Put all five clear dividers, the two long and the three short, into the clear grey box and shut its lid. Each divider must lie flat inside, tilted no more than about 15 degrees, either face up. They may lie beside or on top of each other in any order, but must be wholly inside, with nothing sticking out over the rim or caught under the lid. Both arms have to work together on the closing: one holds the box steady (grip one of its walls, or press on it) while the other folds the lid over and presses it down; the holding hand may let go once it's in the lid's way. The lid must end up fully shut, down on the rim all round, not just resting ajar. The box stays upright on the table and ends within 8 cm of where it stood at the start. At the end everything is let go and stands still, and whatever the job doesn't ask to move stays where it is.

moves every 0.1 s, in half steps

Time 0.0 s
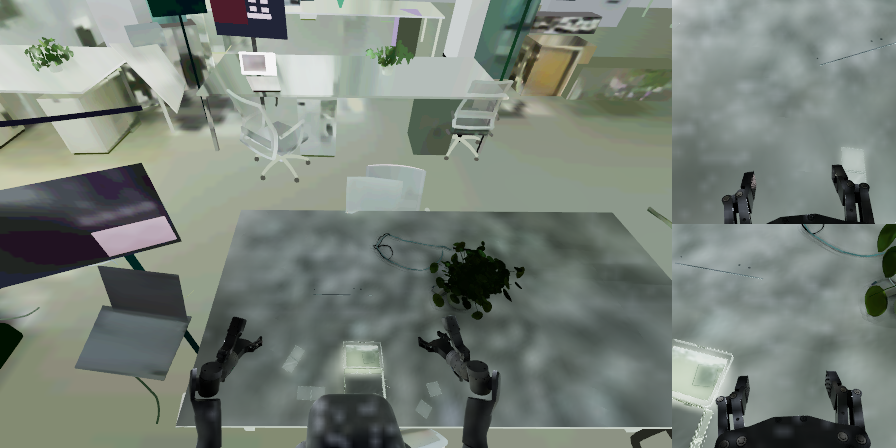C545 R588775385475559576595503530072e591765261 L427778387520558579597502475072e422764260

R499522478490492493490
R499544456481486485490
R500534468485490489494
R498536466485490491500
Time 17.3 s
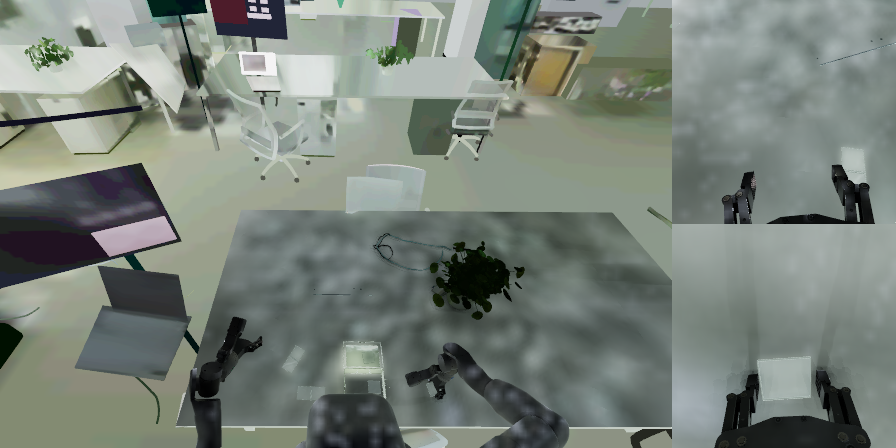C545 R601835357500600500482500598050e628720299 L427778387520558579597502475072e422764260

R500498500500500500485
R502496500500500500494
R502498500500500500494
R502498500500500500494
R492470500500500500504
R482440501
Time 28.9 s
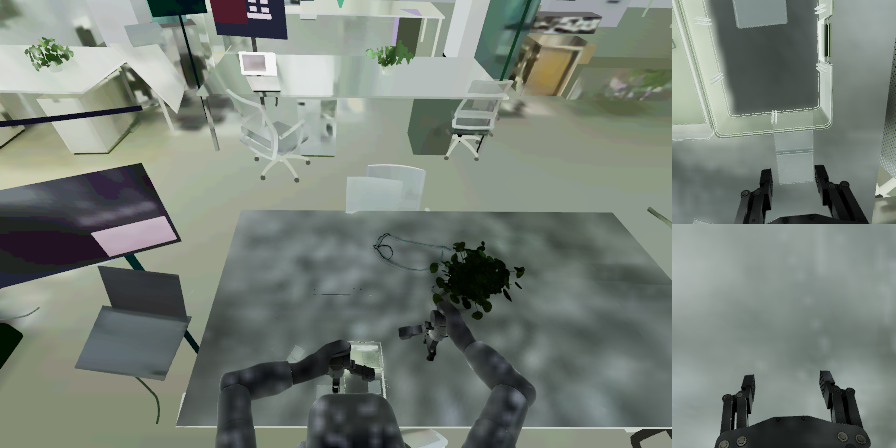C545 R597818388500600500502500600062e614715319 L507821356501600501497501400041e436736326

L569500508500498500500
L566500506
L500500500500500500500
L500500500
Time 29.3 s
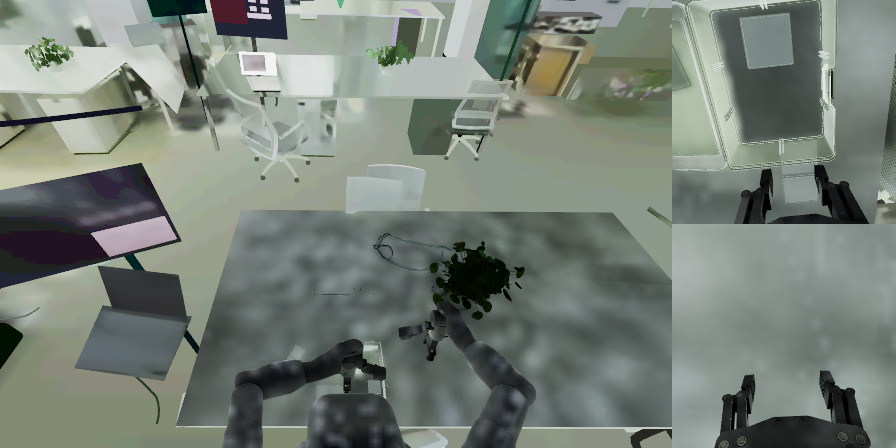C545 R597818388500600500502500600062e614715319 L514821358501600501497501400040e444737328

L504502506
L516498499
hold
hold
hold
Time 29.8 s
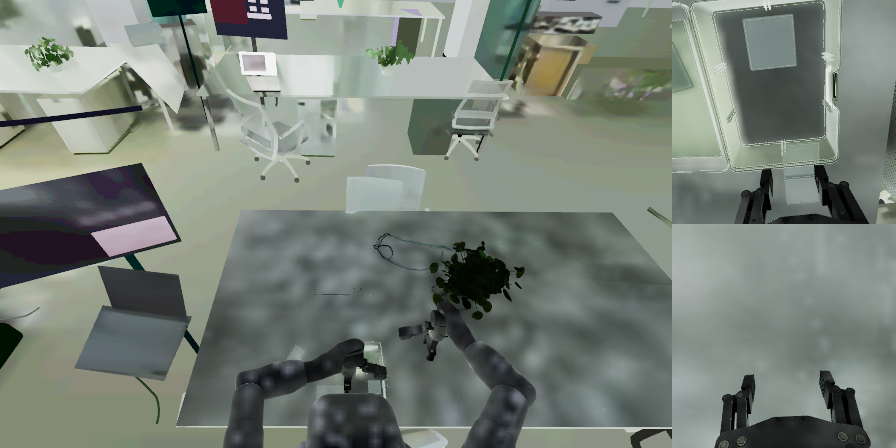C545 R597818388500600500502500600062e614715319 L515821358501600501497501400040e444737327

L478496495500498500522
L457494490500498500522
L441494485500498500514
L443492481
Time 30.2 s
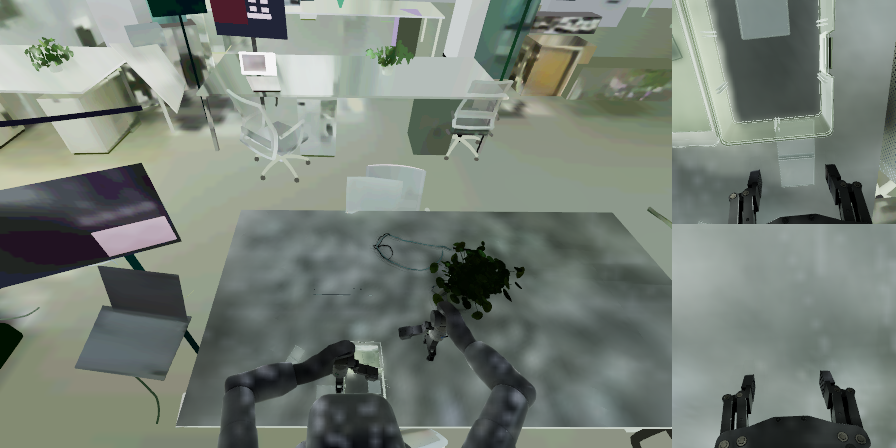C545 R597818388500600500502500600062e614715319 L506820356501600501498501400061e437739325

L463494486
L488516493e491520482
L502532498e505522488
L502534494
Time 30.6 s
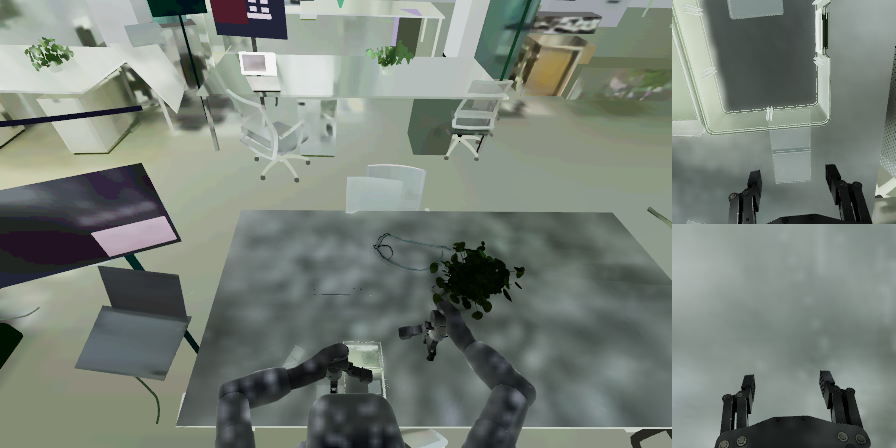C545 R597818388500600500502500600062e614715319 L503823355501600501498501400061e434741322

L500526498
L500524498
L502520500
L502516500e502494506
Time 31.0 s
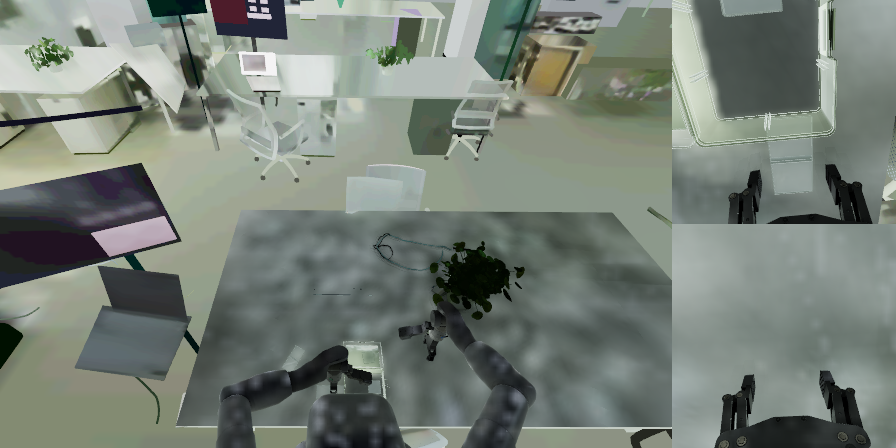C545 R597818388500600500502500600062e614715319 L503828355501600500498500400061e435743321

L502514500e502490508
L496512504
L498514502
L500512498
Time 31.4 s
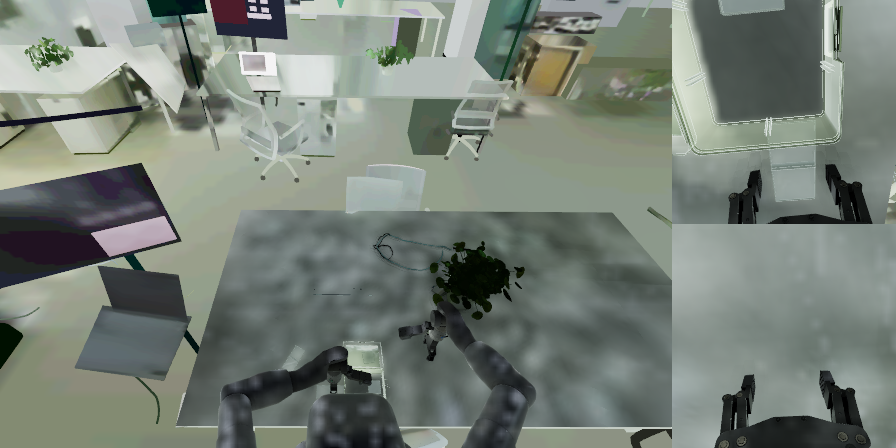C545 R597818388500600500502500600062e614715319 L503830355501600501498501400061e435743322

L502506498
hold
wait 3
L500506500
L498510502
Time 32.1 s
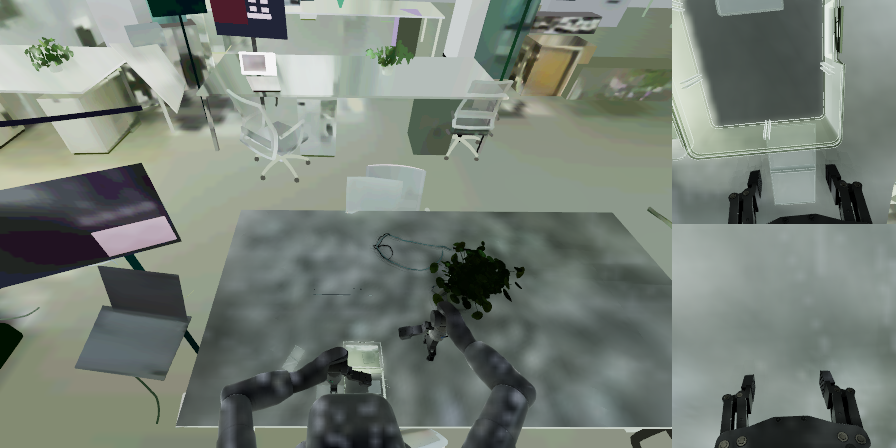C545 R597818388500600500502500600062e614715319 L503831355501600501498501400061e435743321

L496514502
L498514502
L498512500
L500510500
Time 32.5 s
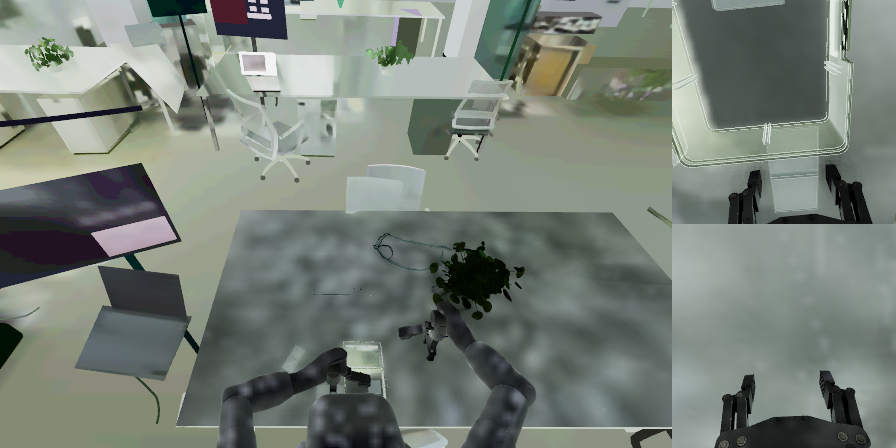C545 R597818388500600500502500600062e614715319 L502834355501600500498501400061e436744320

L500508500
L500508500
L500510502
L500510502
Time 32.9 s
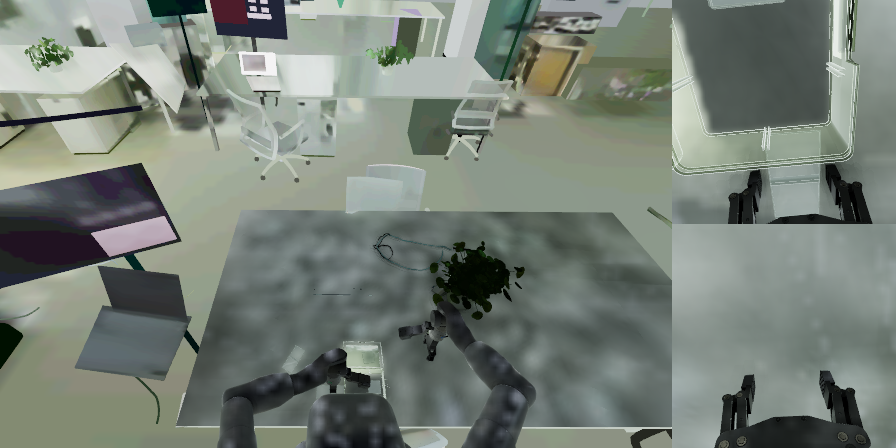C545 R597818388500600500502500600062e614715319 L502836355501600500498500400061e436745320

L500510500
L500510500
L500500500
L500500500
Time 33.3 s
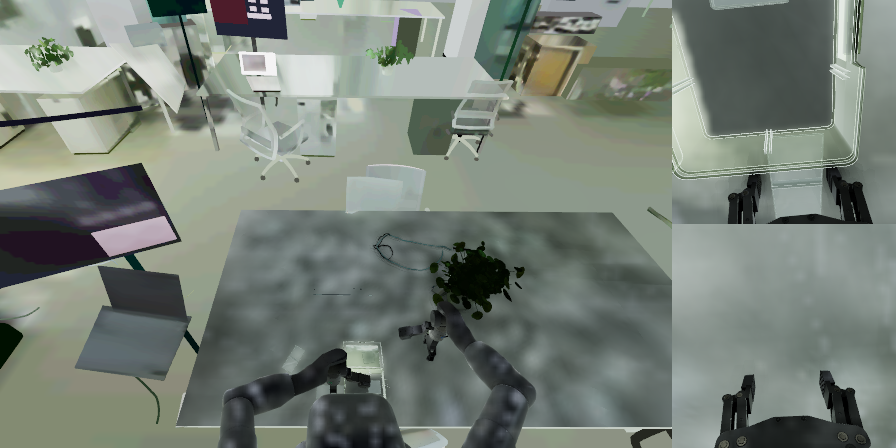C545 R597818388500600500502500600062e614715319 L503837356502600501498501400062e437746320

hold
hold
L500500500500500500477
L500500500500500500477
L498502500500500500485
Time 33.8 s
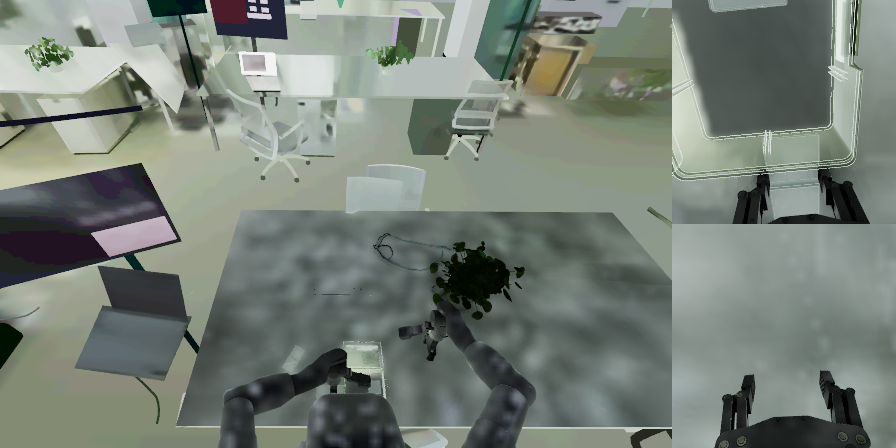C545 R597818388500600500502500600062e614715319 L503836355502600500498500400046e437746320

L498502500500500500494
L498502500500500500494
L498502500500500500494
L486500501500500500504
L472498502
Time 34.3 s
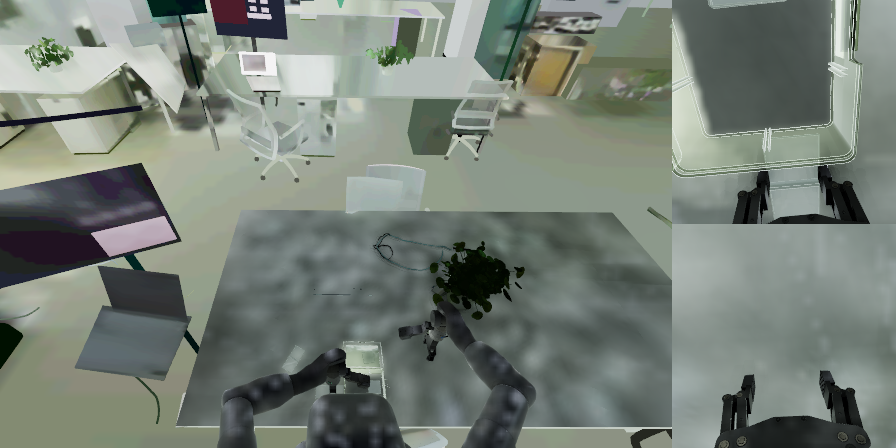C545 R597818388500600500502500600062e614715319 L501836355502600500498500400046e435745319

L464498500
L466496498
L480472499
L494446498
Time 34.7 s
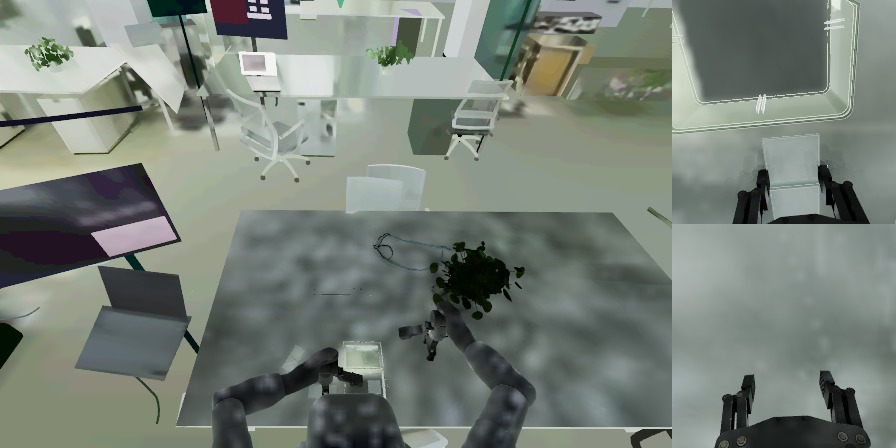C545 R597818388500600500502500600062e614715319 L496833355501600500498500400046e430743319

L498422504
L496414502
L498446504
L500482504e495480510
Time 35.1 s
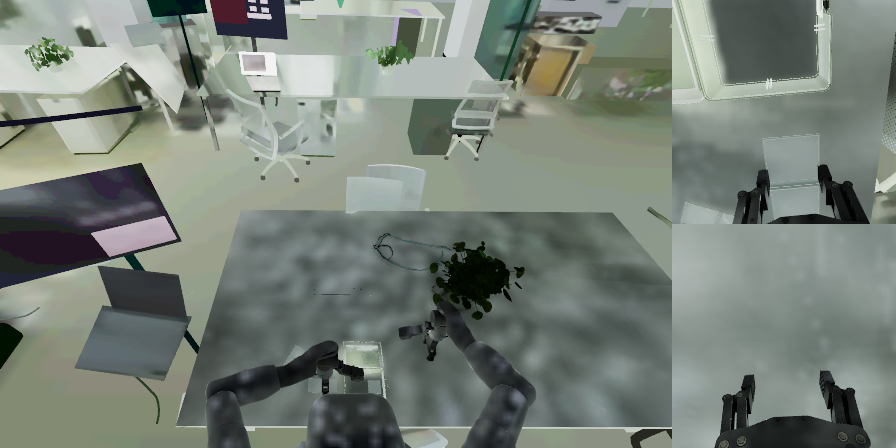C545 R597818388500600500502500600062e614715319 L496821355502600500498500400046e426737322

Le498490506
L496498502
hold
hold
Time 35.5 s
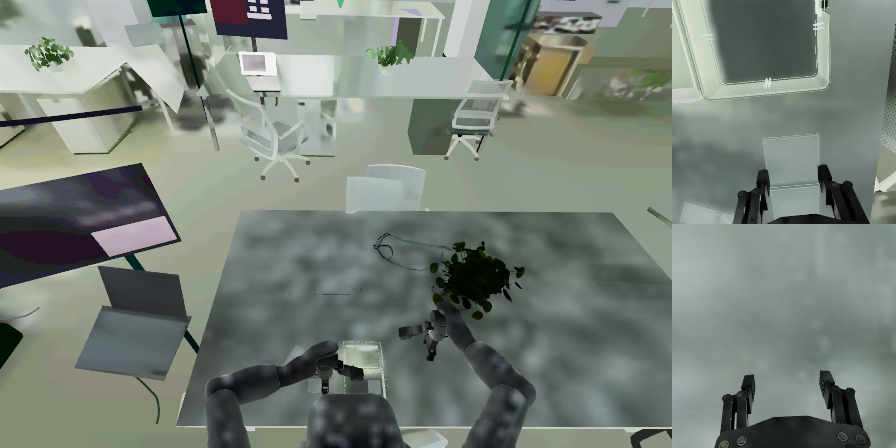C545 R597818388500600500502500600062e614715319 L495820356502600501498501400046e427736323

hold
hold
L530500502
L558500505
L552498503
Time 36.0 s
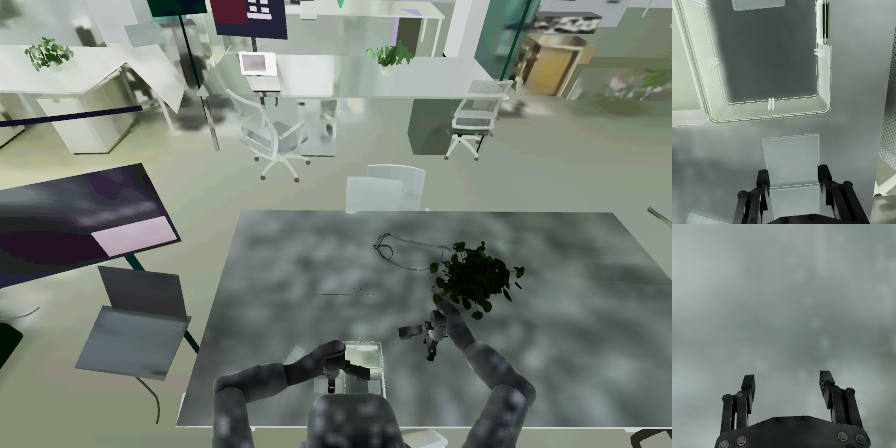C545 R597818388500600500502500600062e614715319 L502820356502600500498500400046e432737325

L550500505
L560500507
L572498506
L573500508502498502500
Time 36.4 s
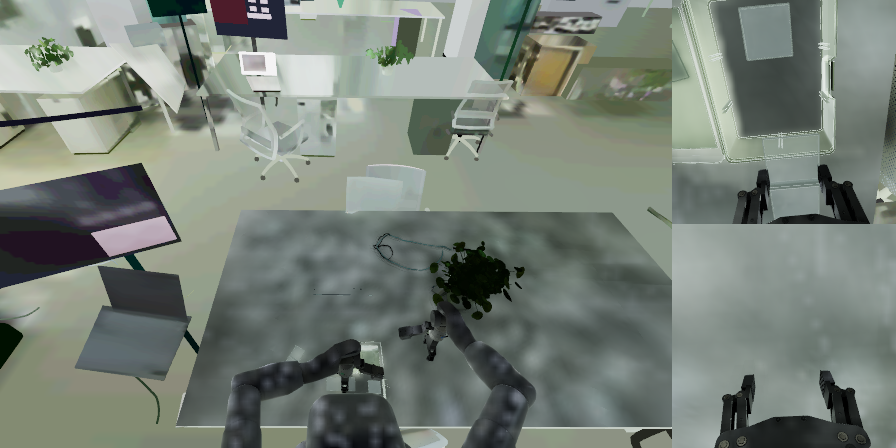C545 R597818388500600500502500600062e614715319 L514820358501600502497502400046e444739326

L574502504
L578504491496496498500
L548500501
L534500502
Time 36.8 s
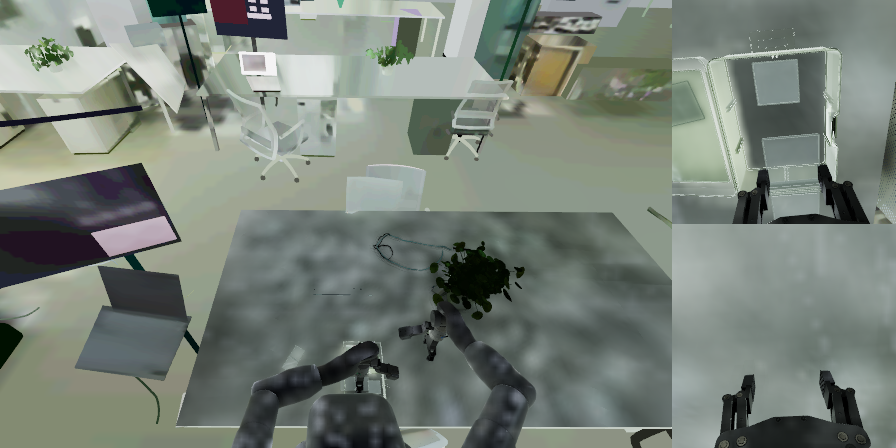C545 R597818388500600500502500600062e614715319 L526820358501600501499501400046e457743325

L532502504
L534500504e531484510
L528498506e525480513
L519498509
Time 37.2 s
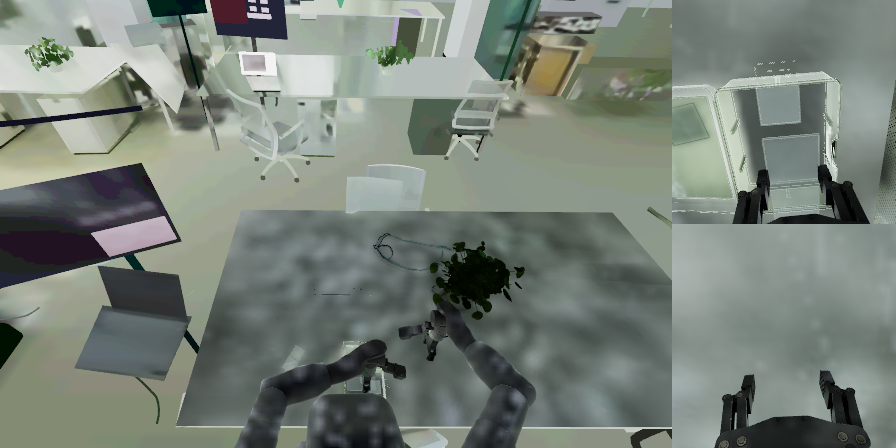C545 R597818388500600500502500600062e614715319 L533820358501600501499501400046e463741326

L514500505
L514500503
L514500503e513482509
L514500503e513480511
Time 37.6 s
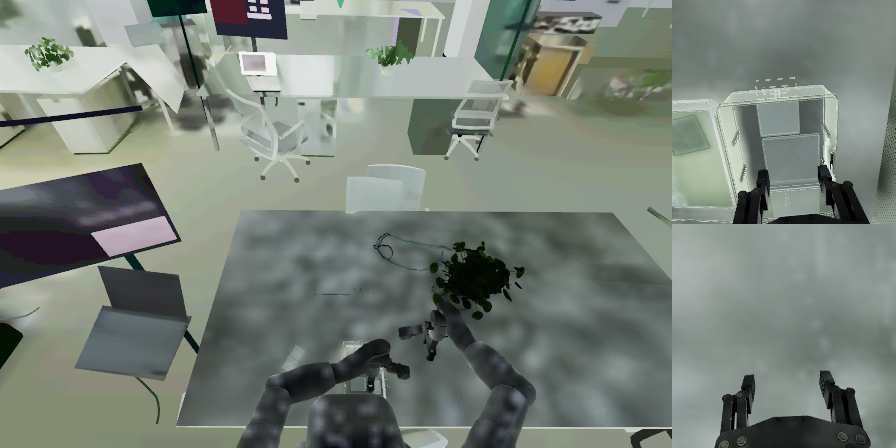C545 R597818388500600500502500600062e614715319 L536820358501600500499500400046e466739326

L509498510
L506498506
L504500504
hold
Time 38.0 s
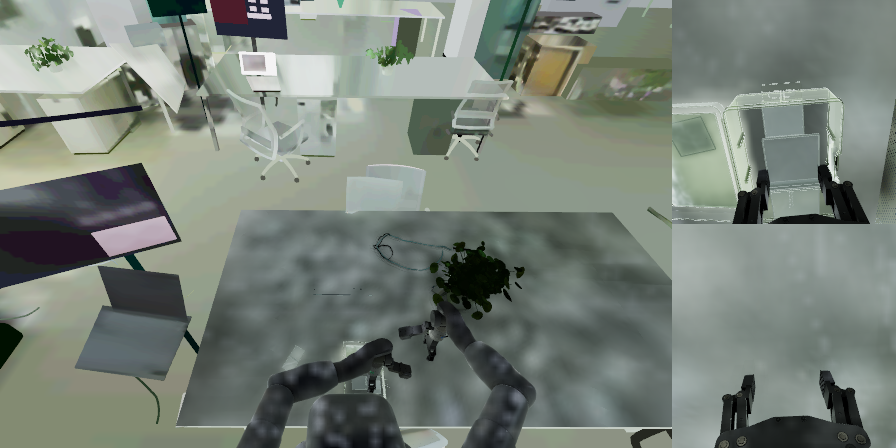C545 R597818388500600500502500600062e614715319 L537820359501600501499501400046e467739326

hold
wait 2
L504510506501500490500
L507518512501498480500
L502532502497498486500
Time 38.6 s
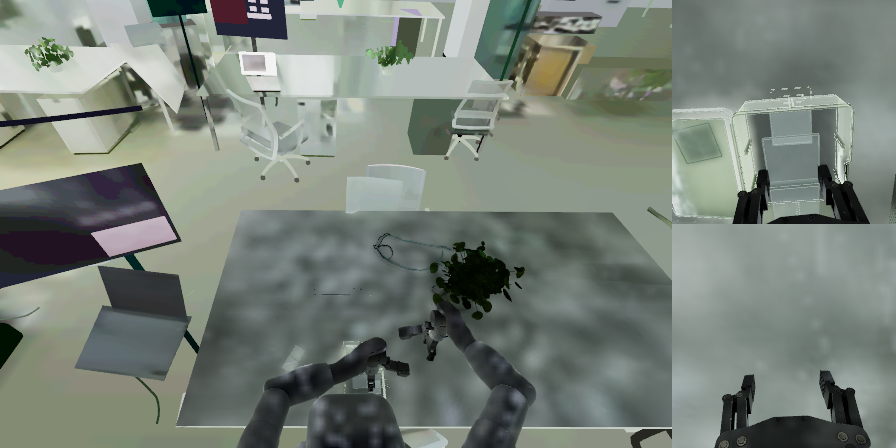C545 R597818388500600500502500600062e614715319 L538823361508600502499502400047e465742325

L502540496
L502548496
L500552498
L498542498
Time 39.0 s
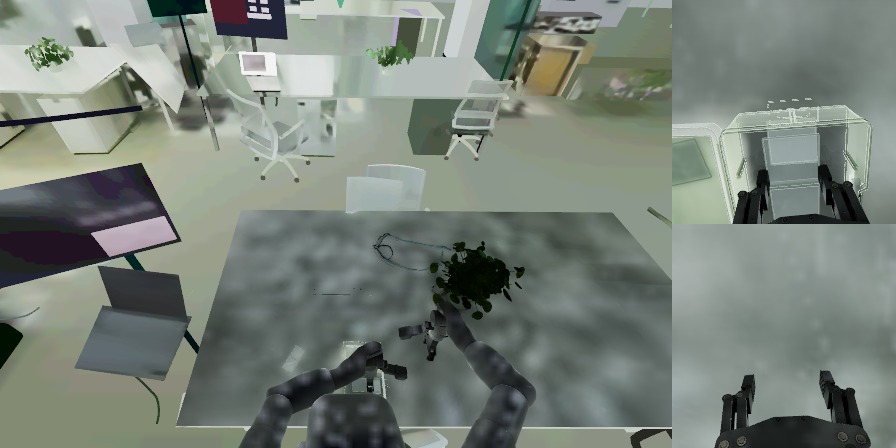C545 R597818388500600500502500600062e614715319 L538832360509600501499501400047e467746321

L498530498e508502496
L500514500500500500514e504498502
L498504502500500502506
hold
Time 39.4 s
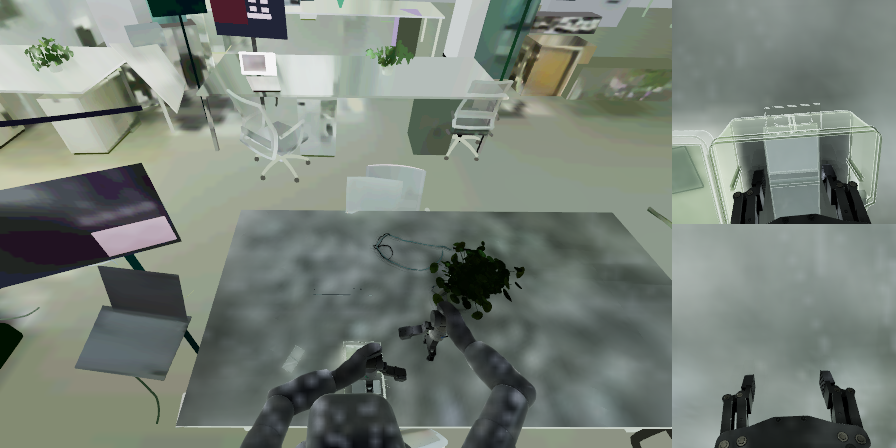C545 R597818388500600500502500600062e614715319 L538835360509600501500501400054e468746321

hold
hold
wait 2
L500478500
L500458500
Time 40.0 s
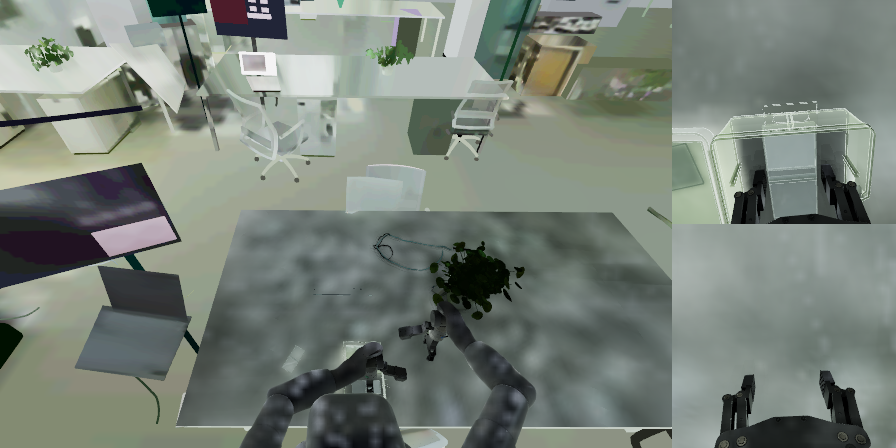C545 R597818388500600500502500600062e614715319 L538832360509600500500500400053e467745322

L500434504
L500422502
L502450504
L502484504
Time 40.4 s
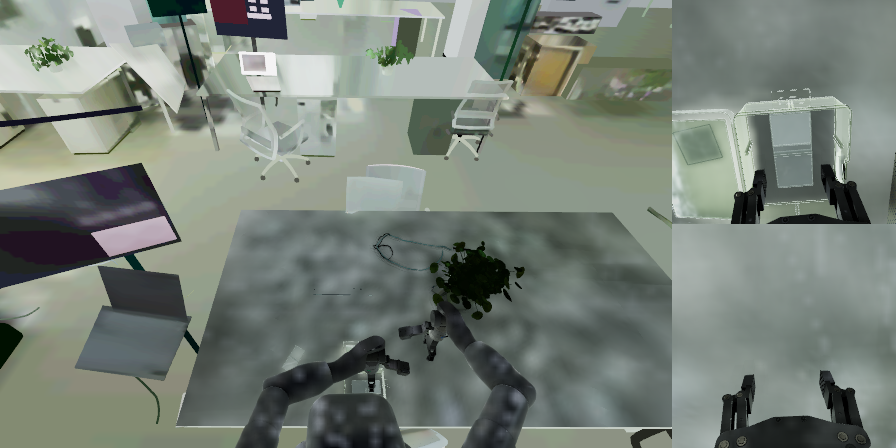C545 R597818388500600500502500600062e614715319 L538821360509600501500501400053e464740326

L498502498
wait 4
Le493478516
Le492452531
L493496512506502502500e496438536
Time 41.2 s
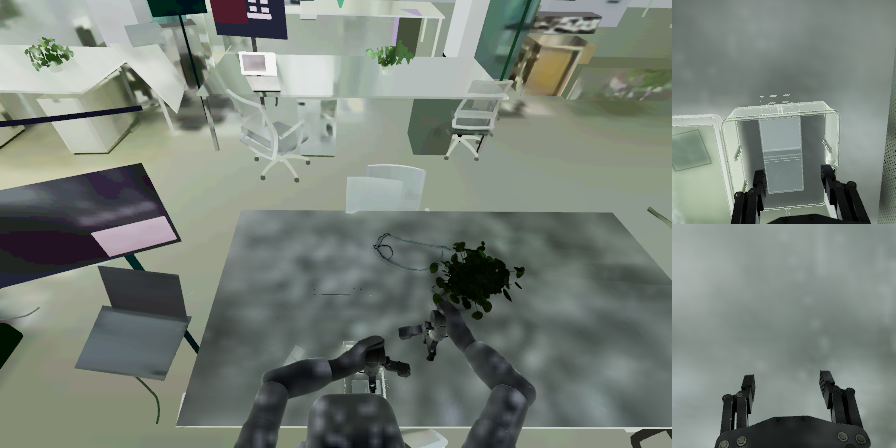C545 R597818388500600500502500600062e614715319 L540821357512599497500497400053e464735329

L491498519508502504500e500432534
L482500527510502505500e510424533
L476500537514502507500e514414533
L469502548519500509500e522410529
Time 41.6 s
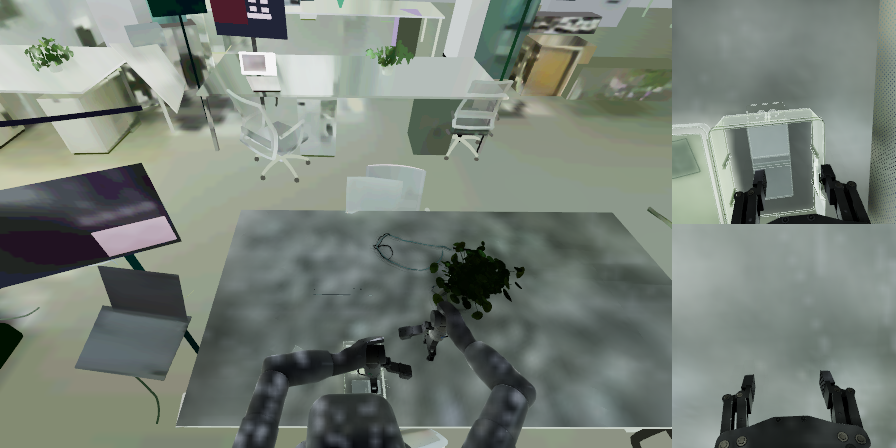C545 R597818388500600500502500600062e614715319 L541821355512599495499495400053e464726334

L475502546517500509500e525416523
L482502531510498505500
L487502523506498504500
L491502515e519446513
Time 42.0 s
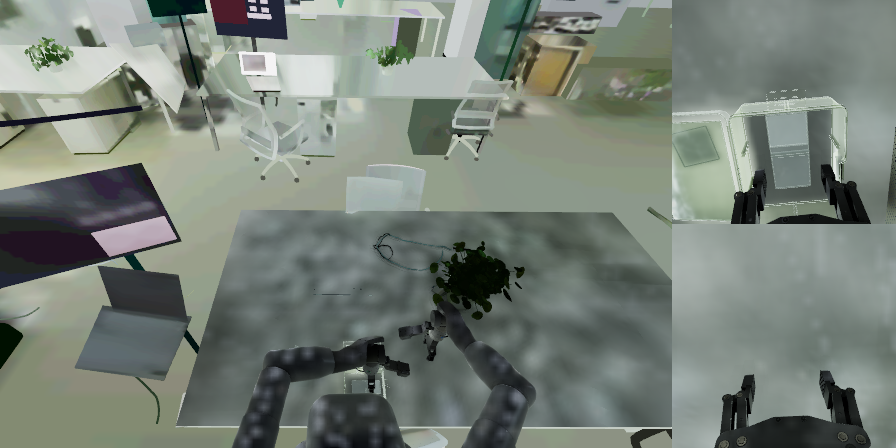C545 R597818388500600500502500600062e614715319 L539821359510599499499500400053e466721335

L496500504e517452511
L491498515506498502500
L494500506
L496500500
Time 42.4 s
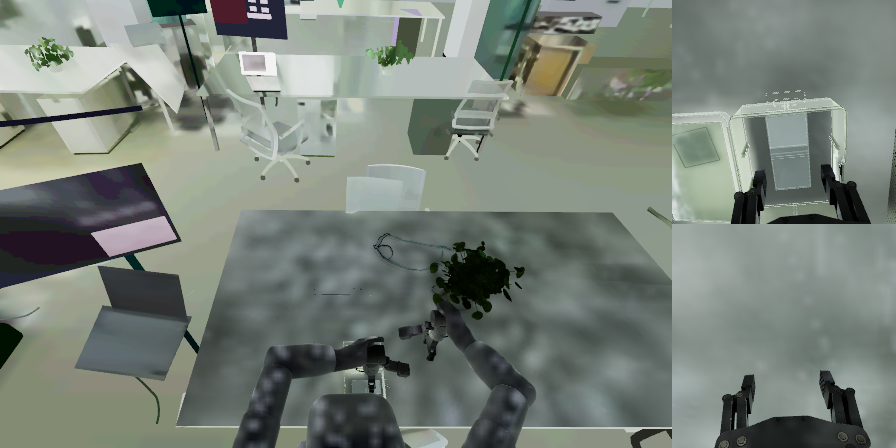C545 R597818388500600500502500600062e614715319 L539821360510600501499501400053e467717336

L494500504
hold
hold
hold
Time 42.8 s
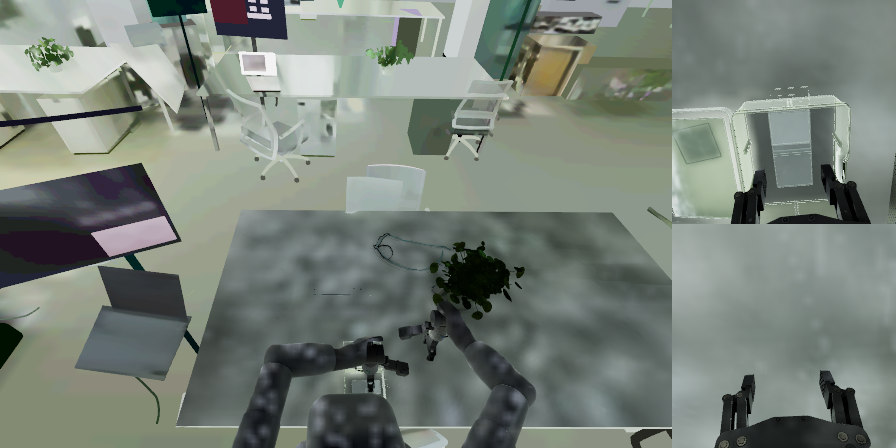C545 R597818388500600500502500600062e614715319 L538821360510600501499502400053e467716336

hold
hold
L473500510498488502510
L445498521498478502510
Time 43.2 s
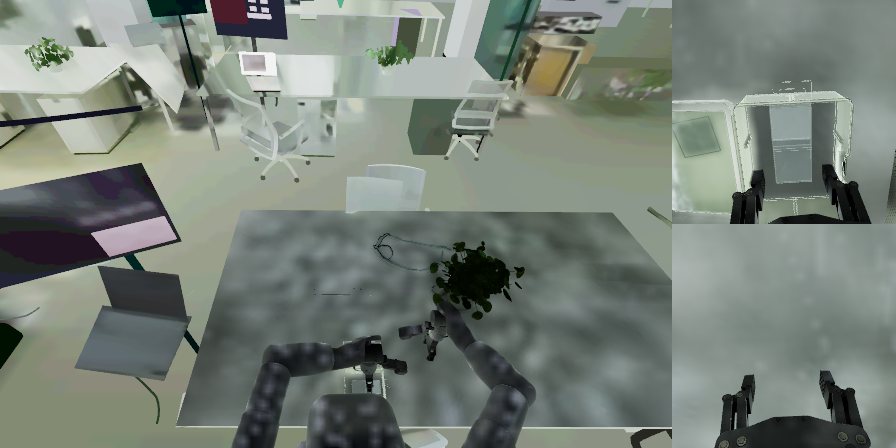C545 R597818388500600500502500600062e614715319 L535821362509600502505501400058e464716336

L449500519500482502507
L451500515498482500500
L443498515496476500500
L429498526498474502500
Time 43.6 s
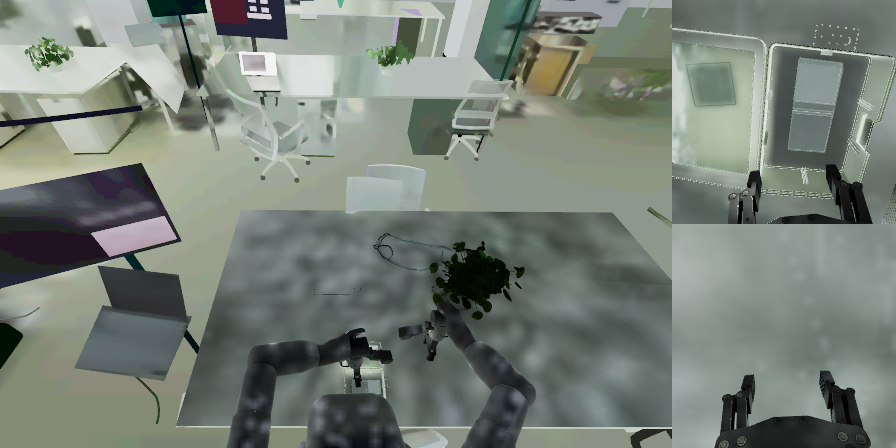C545 R597818388500600500502500600062e614715319 L523821366508600502520501402062e454717337

L433500522498474502500e454488501
L431500520498474502500e456482503
L428498528500476504500
L429498526500476502500
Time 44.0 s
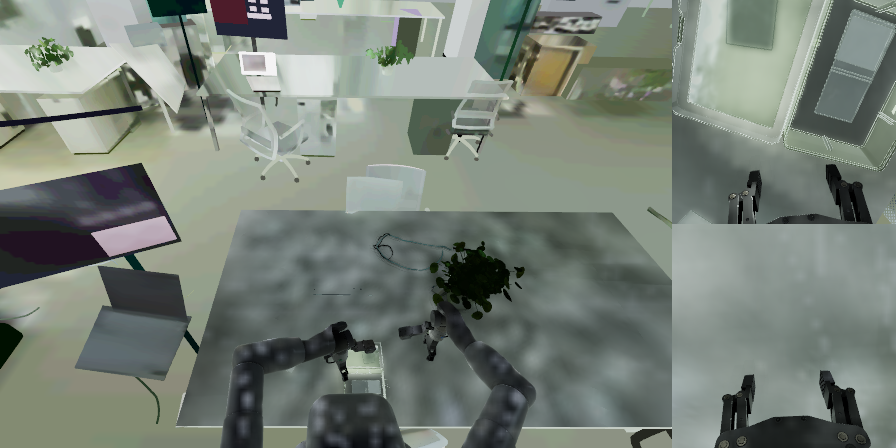C545 R597818388500600500502500600062e614715319 L509821371506600503538501407062e445716337

L433498524498474500500
L433500522498474502500e468478498
L431504524498474502500e474470502
L424506532500476504500
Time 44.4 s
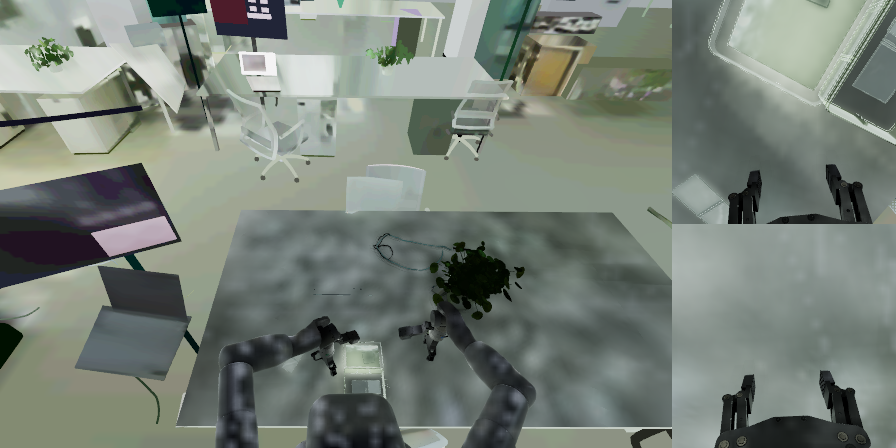C545 R597818388500600500502500600062e614715319 L496821375505600502554499416062e438713336

L424508530500474504500
L429512526500474502500
L431514524498474502500e484486497
L431514524498474502500e490482501
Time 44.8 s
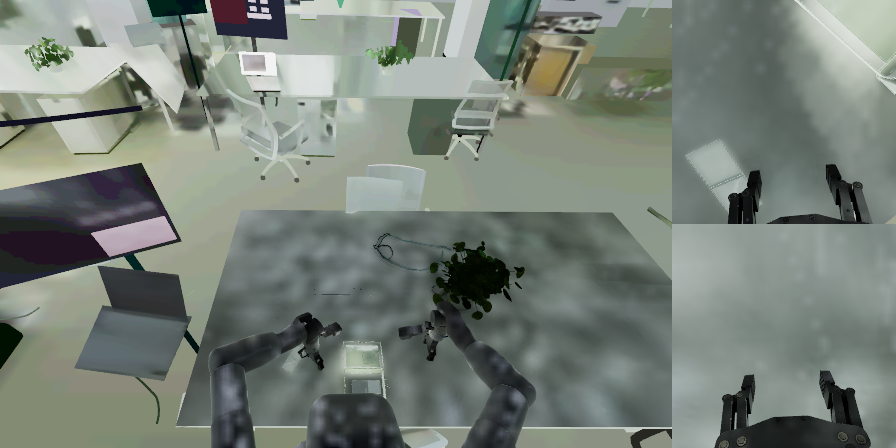C545 R597818388500600500502500600062e614715319 L482823380504600502569499427062e433713334

L424512530500474506500
L431514526500474504500
L441516519500478502500
L461510512498484500500e500492502
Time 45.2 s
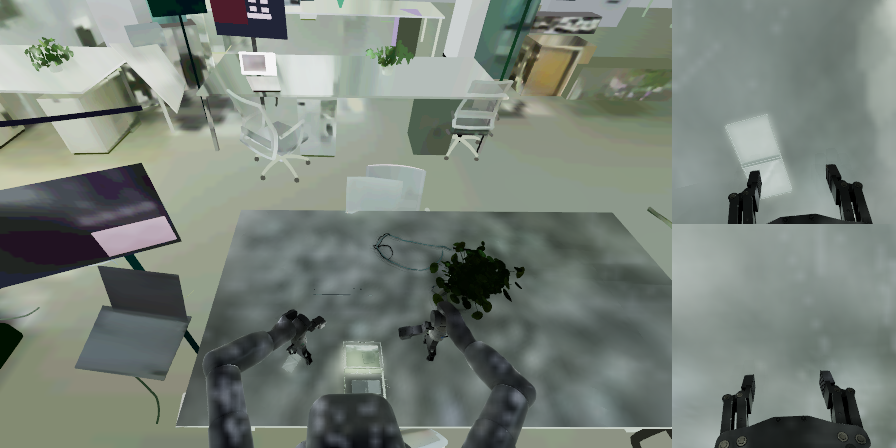C545 R597818388500600500502500600062e614715319 L470826385501600502579500439062e430713334

L473514510498486500500e510494505
L475516513500488504500
L478520507500488502500
L484518503500490500500
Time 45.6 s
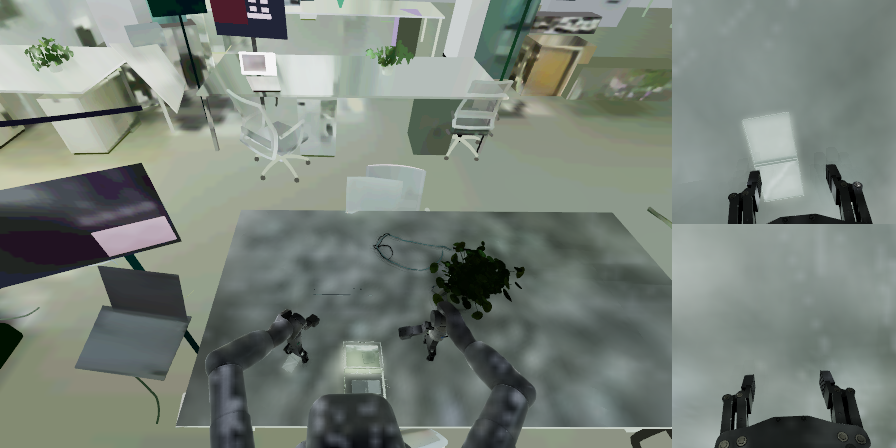C545 R597818388500600500502500600062e614715319 L465829387500600501584501446062e432713334

L488514503500492500500
L488510505500494502500e512498503
L488510505500494502500e512496505
L486510507500494502500
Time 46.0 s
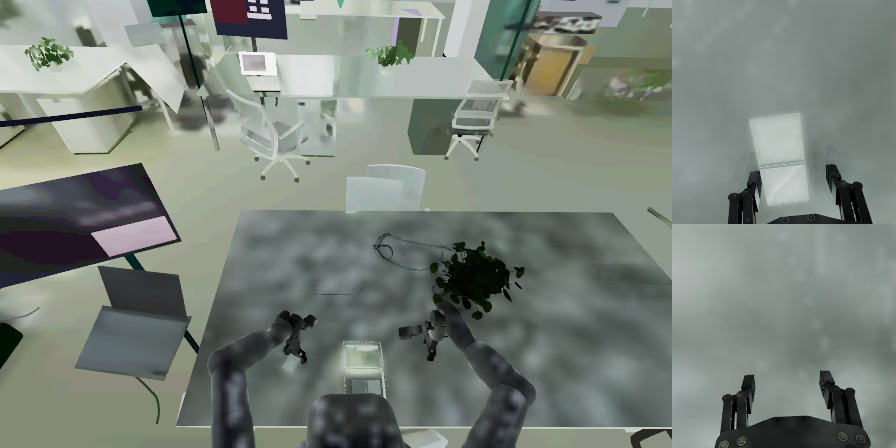C545 R597818388500600500502500600062e614715319 L463831387499600502587501450062e433714334

L488510507500492500500
L494508500
L498504500
hold
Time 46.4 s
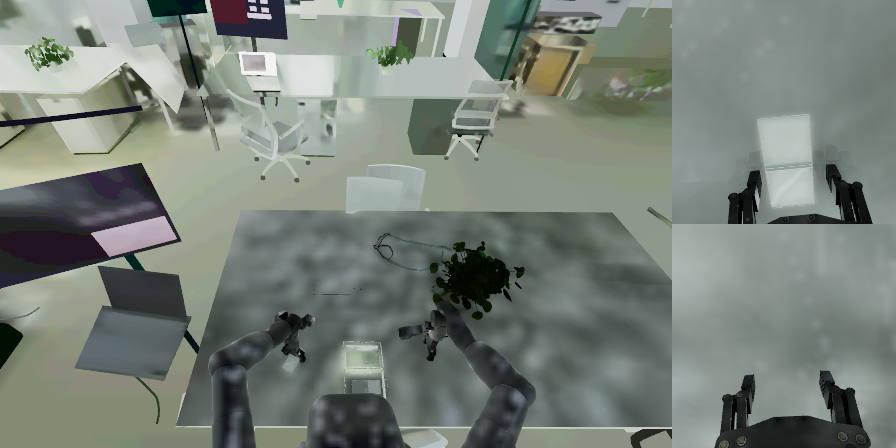C545 R597818388500600500502500600062e614715319 L462833388499600501588501452062e434715334

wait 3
L498504500
L496508500500498500500
L492510500500496500500
L492510500
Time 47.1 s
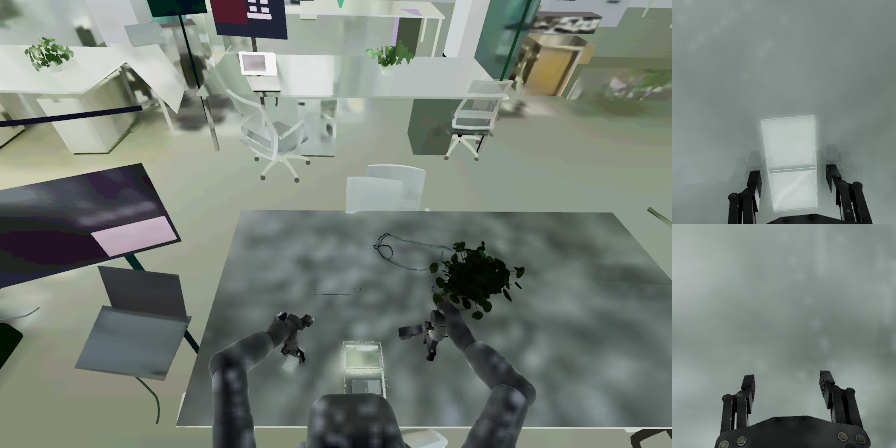C545 R597818388500600500502500600062e614715319 L461834388499600501589501454062e434716334

L496510500
L498510500
L500510500
L498512500
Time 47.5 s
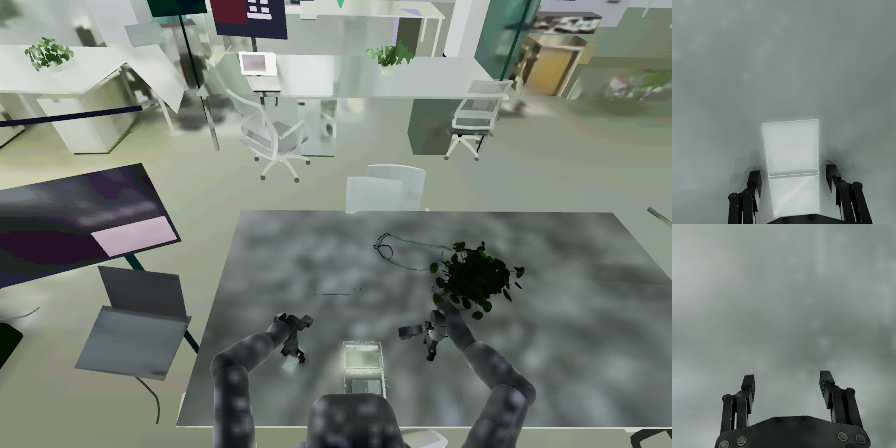C545 R597818388500600500502500600062e614715319 L461836388500600502589501454062e435717334

L498512498
L496512498
L500500500
L500500500
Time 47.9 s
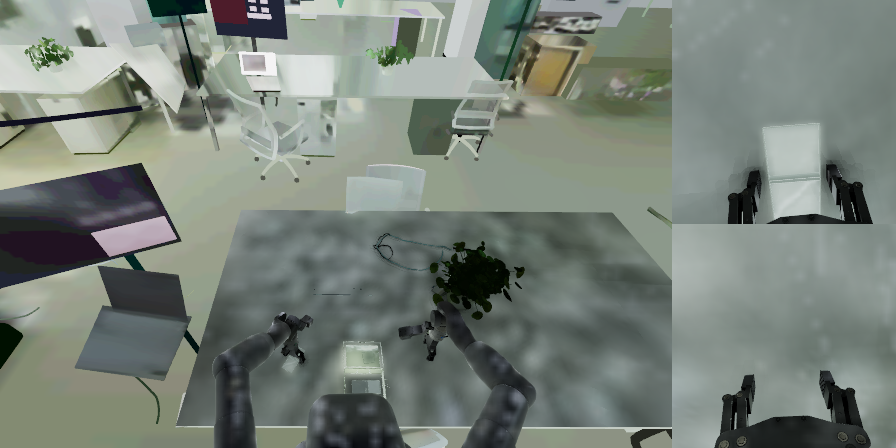C545 R597818388500600500502500600062e614715319 L461837389500600502589501454063e435718334

hold
hold
L498502498500500500477
L498502498500500500477
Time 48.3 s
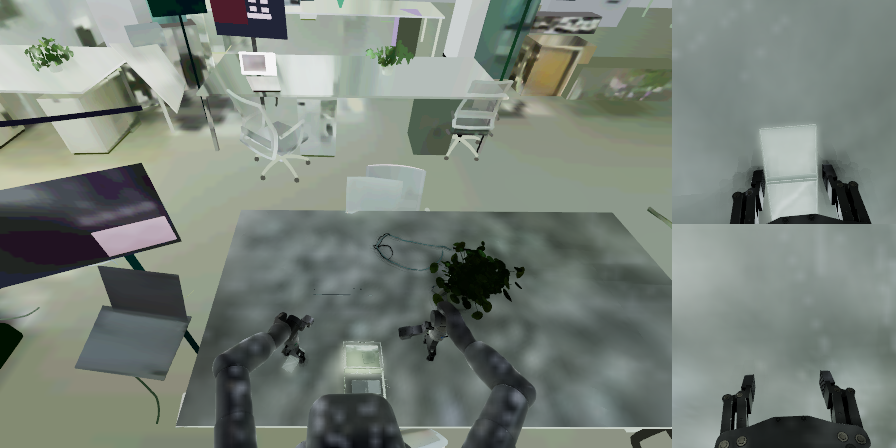C545 R597818388500600500502500600062e614715319 L462836389500600502589500454051e436718334

L496502498500500500485
L494502498500500500494
L494502498500500500494
L496502498500500502494
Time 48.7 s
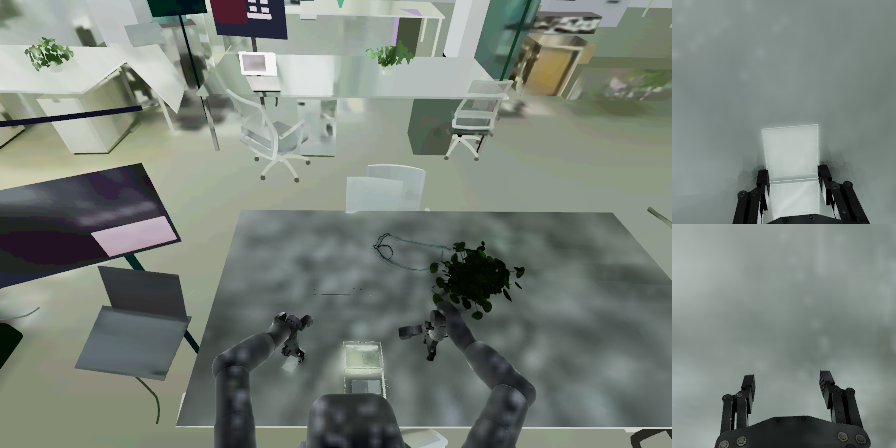C545 R597818388500600500502500600062e614715319 L462836389501600502589500454046e435717334

L506474496500500502504
L516444491
L541418490
L557408485
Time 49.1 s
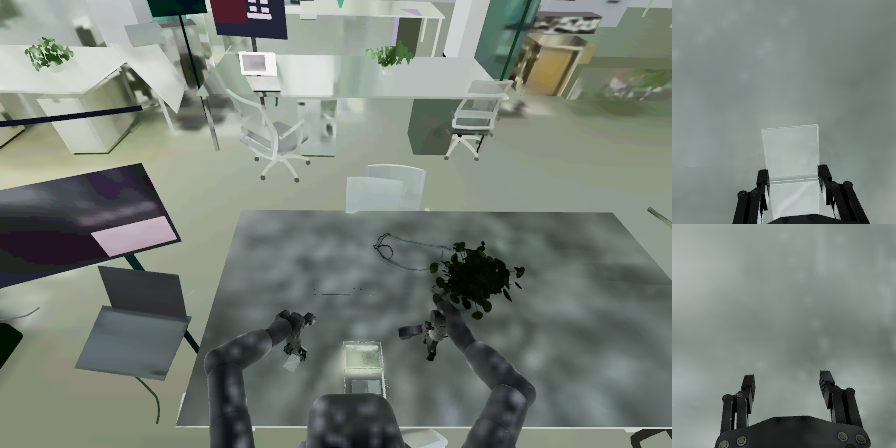C545 R597818388500600500502500600062e614715319 L466825386499600501589502455046e431711334

L541442490
L516478501e502480504
Le506490504
L504498502
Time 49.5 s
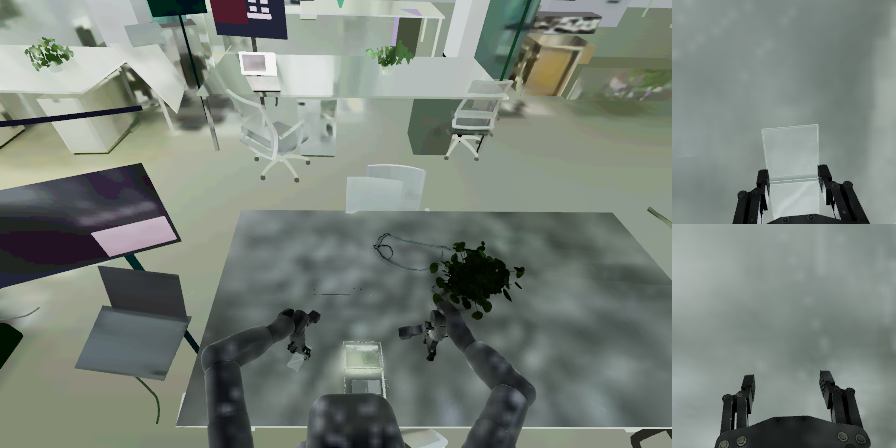C545 R597818388500600500502500600062e614715319 L469821385499600502589502454047e431707335

L504498502
L504498502
L504498500
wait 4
L529500488500514498500
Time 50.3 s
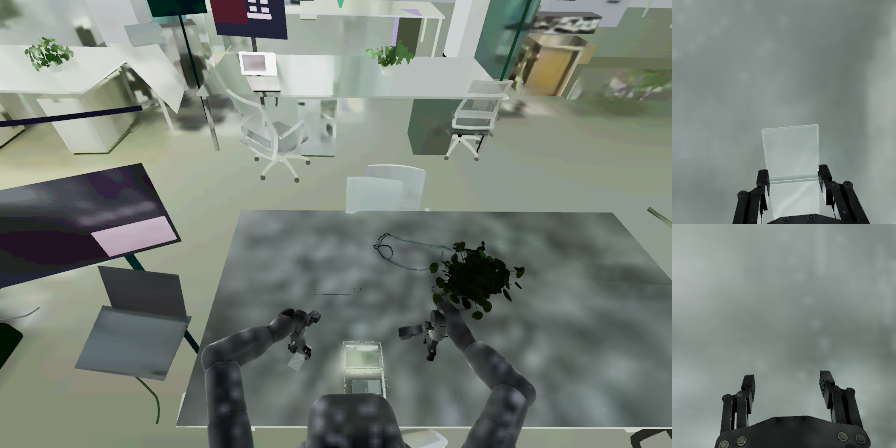C545 R597818388500600500502500600062e614715319 L470820385500600502588501453047e431706335

L557500479500528498500
L547500481500522498500
L545500481500520498500
L555500479502528498500e531486510
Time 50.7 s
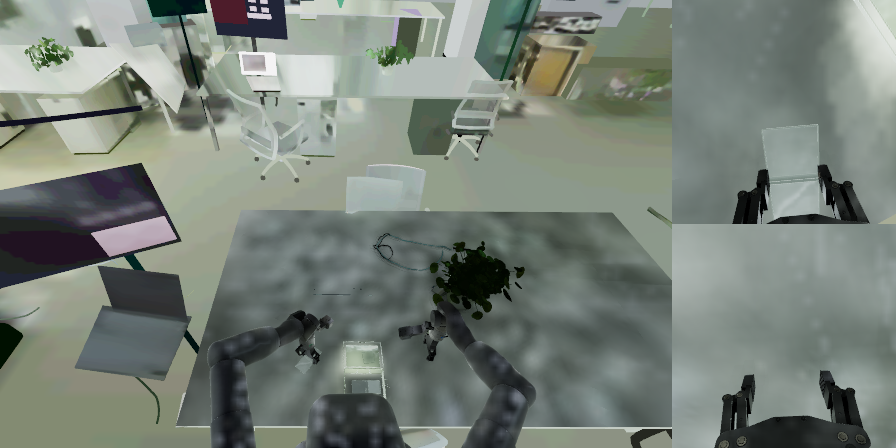C545 R597818388500600500502500600062e614715319 L481820381502600502579500438046e435706336

L555500477500526498500e533484510
L547500477500526500500
L557500477502530500500
L553500477500524498500
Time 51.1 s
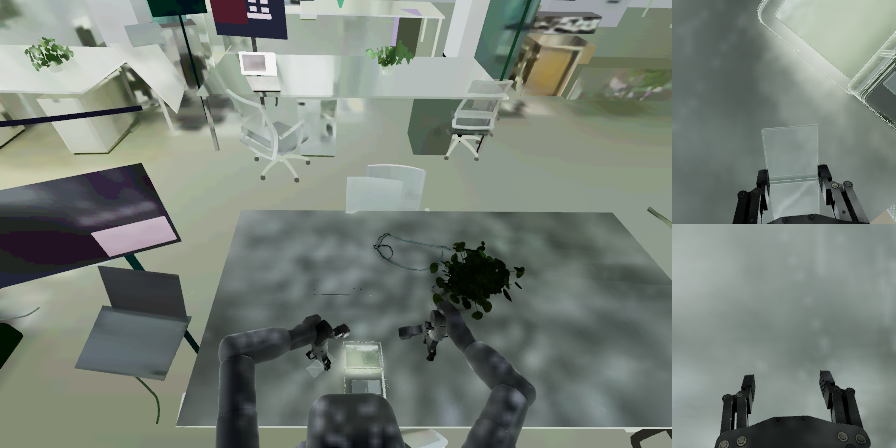C545 R597818388500600500502500600062e614715319 L493820376504600502565499424047e442704338

L553500477500524498500
L557502477502530498500
L553502477502526498500
L549500479500524500500
